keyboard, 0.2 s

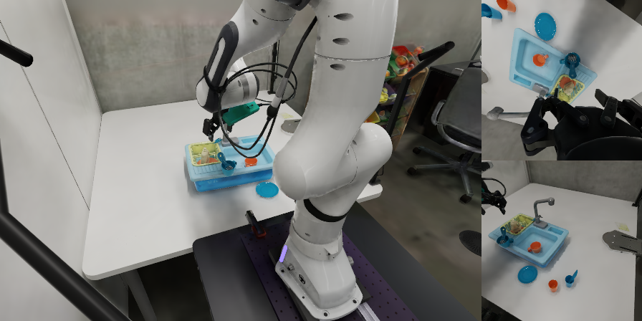R -77 531 874, -12 97 20, -73 5 -68, 88. Camera 796, 0 59 80, 100 0 0

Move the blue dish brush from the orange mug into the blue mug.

> x1
